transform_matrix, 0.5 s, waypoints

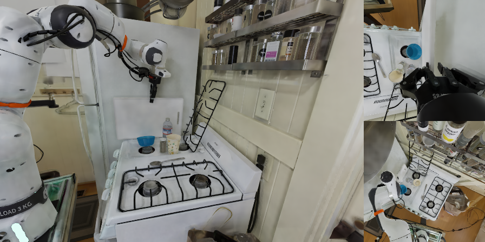R 533 423 275, -11 22 -97, 22 96 19, 34. Camera 251 -533 467, 45 84 -32, 89 -46 5
matrix: -0.969 0.220 -0.112 0.533 0.192 0.957 0.218 0.423 0.155 0.190 -0.969 0.275; gripper: 0.034

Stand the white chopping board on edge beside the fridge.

matrix: -0.973 0.230 0.005 0.531 0.210 0.879 0.429 0.431 0.094 0.418 -0.903 0.280; gripper: 0.033
